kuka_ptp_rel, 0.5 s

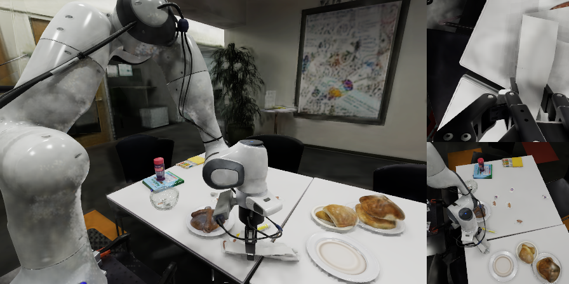R joints 2 32 -26 -139 37 163 9, 382 -251 20, -8 -4 -100, 92 38 -9, 29. Camera -99 -463 534, 78 55 -29, 57 -82 -3

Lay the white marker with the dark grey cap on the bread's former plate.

PTP_REL {A1 -0.18, A2 -0.14, A3 0.22, A4 -0.20, A5 0.01, A6 0.43, A7 0.04}
GRIP(24.5)
